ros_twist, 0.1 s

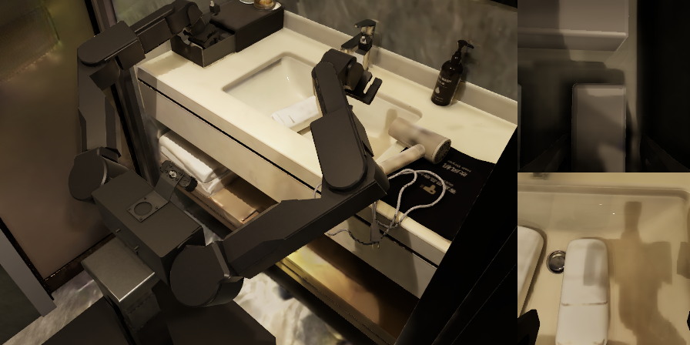R 689 -153 126, 66 4 -75, 6 -100 0, 99. L 694 413 32, 44 -10 -89, -1 -99 10, 47. Base. Camera -162 -591 760, 52 47 -71, 67 -74 0

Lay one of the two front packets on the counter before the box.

right_twist: {linear: {x: 0.000, y: 0.000, z: 0.000}, angular: {x: 0.00, y: 0.00, z: 0.00}}
right_gripper: {position: 0.100}
left_twist: {linear: {x: 0.000, y: 0.000, z: 0.000}, angular: {x: 0.00, y: 0.00, z: 0.00}}
left_gripper: {position: 0.042}
cmd_vel: {linear: {x: 0.000, y: 0.000}, angular: {z: 0.00}}
